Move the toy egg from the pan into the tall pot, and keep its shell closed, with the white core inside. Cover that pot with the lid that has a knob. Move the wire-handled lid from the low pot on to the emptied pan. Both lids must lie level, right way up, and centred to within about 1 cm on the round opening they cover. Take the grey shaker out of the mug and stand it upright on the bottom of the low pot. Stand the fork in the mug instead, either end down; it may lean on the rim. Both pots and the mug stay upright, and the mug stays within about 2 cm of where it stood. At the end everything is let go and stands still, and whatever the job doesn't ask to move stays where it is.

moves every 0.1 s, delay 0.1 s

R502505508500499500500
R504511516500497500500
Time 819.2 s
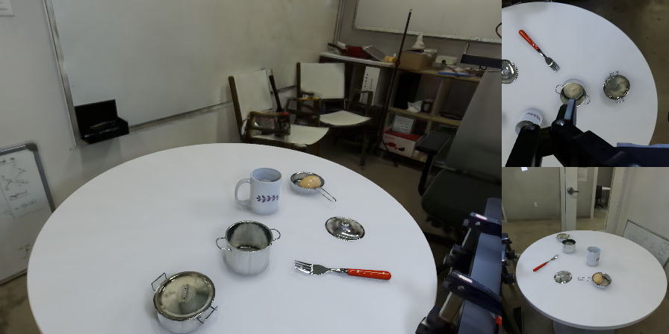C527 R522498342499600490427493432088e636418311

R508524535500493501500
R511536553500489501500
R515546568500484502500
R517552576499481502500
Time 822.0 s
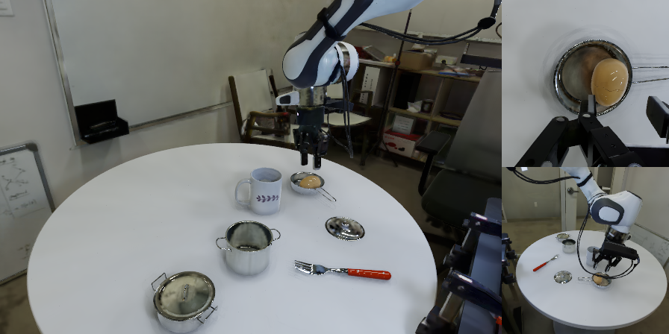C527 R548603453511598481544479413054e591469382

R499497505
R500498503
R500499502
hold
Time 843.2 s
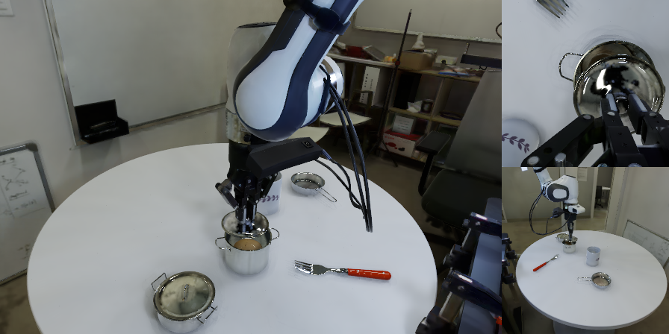C527 R504596381500600500421500439018e573447338

R503501499
hold
hold
hold
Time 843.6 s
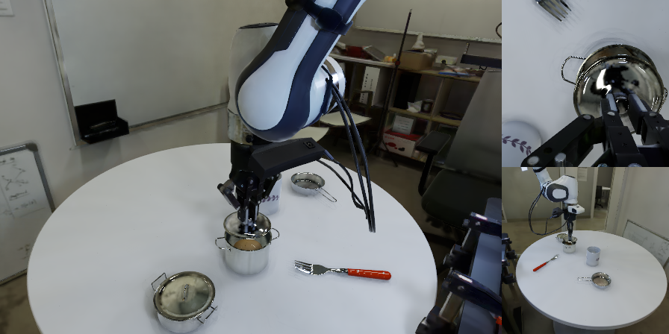C527 R505596380501600500421500439018e573447338

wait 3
R500503498
R501505496
R501509496
R501513497
R499514498
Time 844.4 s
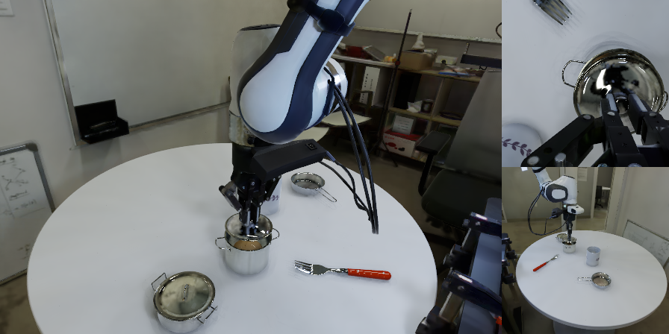C527 R506597379501600500421501439018e573447338

R498515499
R496514500
R495512500
R495511500
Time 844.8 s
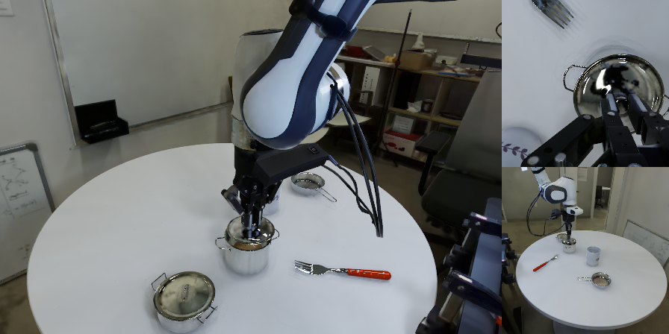C527 R507598379501600500421501438018e572447338

R494510501
R494509501
R494509501
R495508501
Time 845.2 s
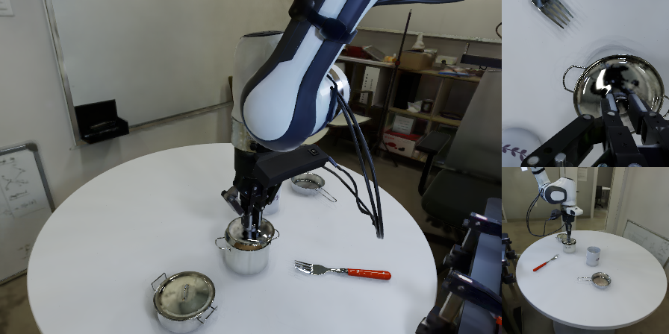C527 R507599379501600500421501438018e572448338

R495507501
R496504502
R496501502
R498499501
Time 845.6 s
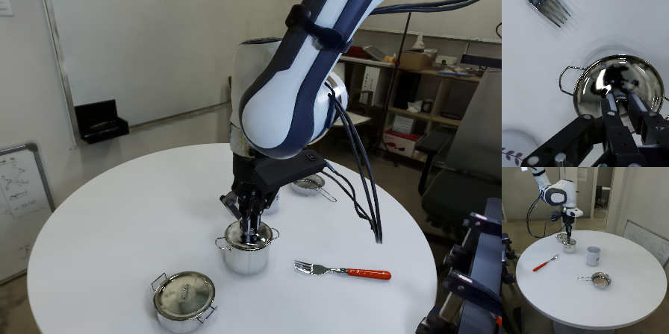C527 R506601379500600501421501438018e571449338

hold
hold
R501499498
R501499499
